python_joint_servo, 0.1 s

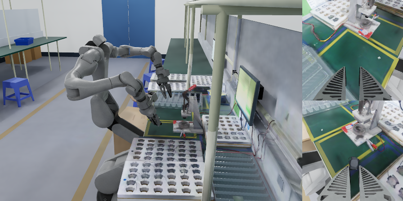R joints -114 -74 29 -132 42 -58 43, 411 -252 111, 32 43 -84, 81 -58 1, 25. L joints 83 82 0 -127 -56 62 -33, 460 241 123, 33 -40 -86, -78 -62 -1, 39. Camera 539 -1765 818, -10 93 -34, 99 11 0
right.servo_j([-1.991, -1.286, 0.500, -2.299, 0.730, -1.014, 0.752])
right.gripper.move(0.025)
left.servo_j([1.441, 1.428, 0.001, -2.211, -0.985, 1.074, -0.568])
left.gripper.move(0.039)

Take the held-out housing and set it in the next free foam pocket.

right.servo_j([-2.055, -1.198, 0.595, -2.306, 0.672, -1.064, 0.781])
right.gripper.move(0.021)
left.servo_j([1.569, 1.348, -0.163, -2.185, -0.918, 1.147, -0.595])
left.gripper.move(0.040)
